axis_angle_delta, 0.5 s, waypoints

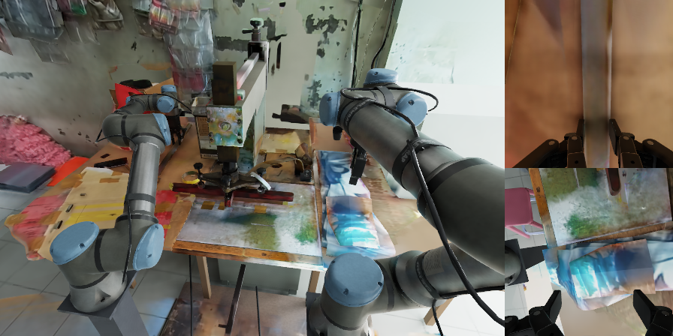R 329 -389 256, 1 4 -100, 98 -18 0, 88. L 874 457 22, -1 0 -100, 6 -100 0, 34. Camera -392 -178 740, 82 13 -55, 15 -99 0

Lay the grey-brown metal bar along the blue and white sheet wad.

right position: -2.2 9.3 7.3; rotation: 0.92 -0.23 -0.31 12.5
left position: -5.3 -1.5 8.7; rotation: 0.11 -0.67 0.73 1.3; gripper: 0.0
